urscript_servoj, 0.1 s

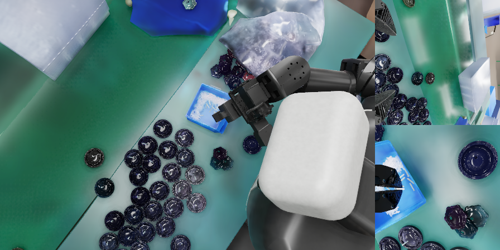R joints 12 -27 22 -129 73 -37 86, 260 -99 37, 22 17 -96, 30 92 23, 2. L joints 33 7 60 -140 1 45 -78, 259 439 202, 74 -33 -59, -38 -92 3, 92. Camera 219 119 1098, 9 -13 -99, -81 -59 0
servoj([0.2026, -0.4749, 0.3772, -2.2591, 1.2792, -0.6479, 1.4999]) # right
rq_move(250) # right
servoj([0.5844, 0.1215, 1.0524, -2.4439, 0.0136, 0.7843, -1.3595]) # left
rq_move(0) # left

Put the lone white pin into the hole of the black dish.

servoj([0.2860, -0.4444, 0.2075, -2.2987, 1.0519, -0.4138, 1.5242]) # right
rq_move(255) # right
